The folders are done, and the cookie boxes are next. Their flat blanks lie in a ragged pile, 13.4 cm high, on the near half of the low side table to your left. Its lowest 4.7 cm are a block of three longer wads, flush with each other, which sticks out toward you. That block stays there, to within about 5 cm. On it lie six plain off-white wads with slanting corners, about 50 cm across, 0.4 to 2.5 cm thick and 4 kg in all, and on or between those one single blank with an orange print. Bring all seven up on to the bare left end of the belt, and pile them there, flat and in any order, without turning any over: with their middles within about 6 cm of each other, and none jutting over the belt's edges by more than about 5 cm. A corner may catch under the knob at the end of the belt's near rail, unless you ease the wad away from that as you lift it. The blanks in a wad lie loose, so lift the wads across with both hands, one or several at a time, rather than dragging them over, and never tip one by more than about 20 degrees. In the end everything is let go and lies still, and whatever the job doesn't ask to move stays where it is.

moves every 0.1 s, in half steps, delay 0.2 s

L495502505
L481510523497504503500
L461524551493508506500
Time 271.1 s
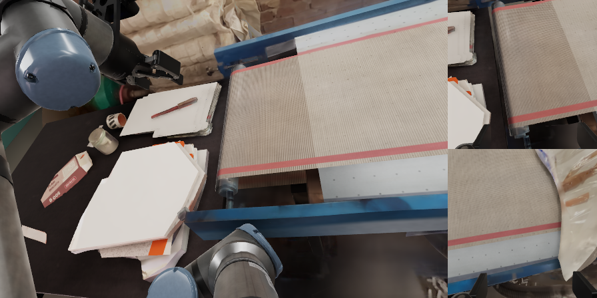C546 R614572320515588545596497472088 L436572372514588546596500472088

L436544583490514511500
L411568618487520515500
L390598648484528518500
L373632671480532521500
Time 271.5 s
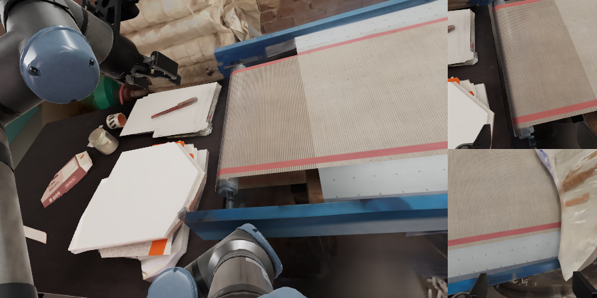C546 R614572320515588545596497472088 L432575377513589543595501469088

L398612638483526516500
L390642648479530517500
L385674655478534518500
L409646625483528514500
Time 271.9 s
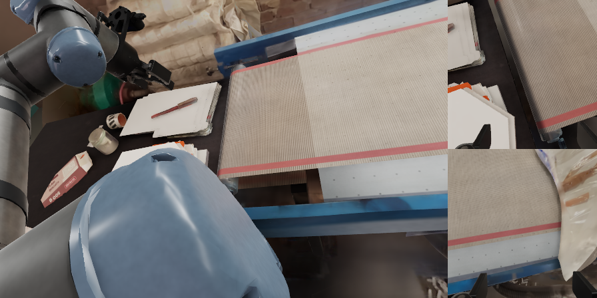C546 R614572320515588545596497472088 L418588395511593535591505459088

L401684635479534515500
L399722637477538516500
L422684609480530513500
L420722610479534515500
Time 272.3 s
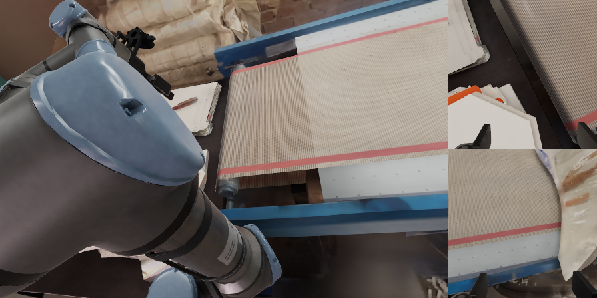C546 R614572320515588545596497472088 L406607412508596526584507447088

L422748603477536514500
L441702578482530512500
L442728574480532511500
L447740562480534511500
